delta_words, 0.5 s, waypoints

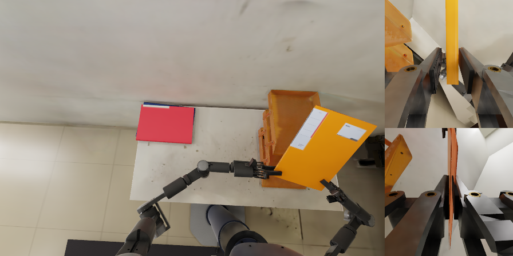R 578 841 9, -77 -35 53, -13 -73 -67, 4. L 378 837 54, 99 -12 -7, -14 -74 -66, 23. Camera 1119, 0 96 29, 100 0 0

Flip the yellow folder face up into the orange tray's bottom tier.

R right 0 close 4 L left 27 up 3 away 9 tipaway 0 open 13
